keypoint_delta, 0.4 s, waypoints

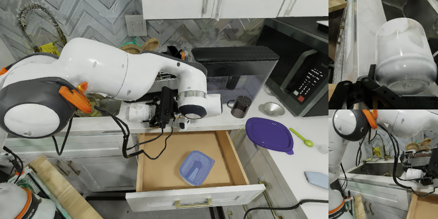R -87 524 506, -85 45 28, 9 -40 91, 83. Camera 566, 0 70 71, 100 0 0

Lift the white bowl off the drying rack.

R501500497504485540500520467
